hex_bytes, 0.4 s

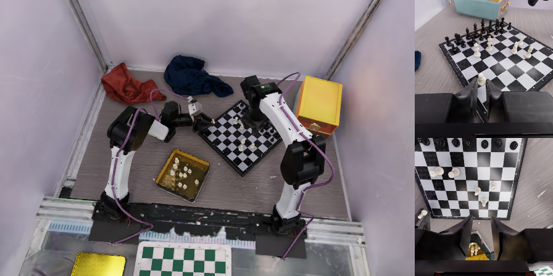R 184 842 519, 19 96 21, 68 3 -73, 34. L 32 921 602, 99 6 15, 15 1 -99, 14. Camera 991, 1 87 49, 100 -1 0

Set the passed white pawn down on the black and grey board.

70E8E7AB39238A04CD9AD71F80680D8017FF80DFFF
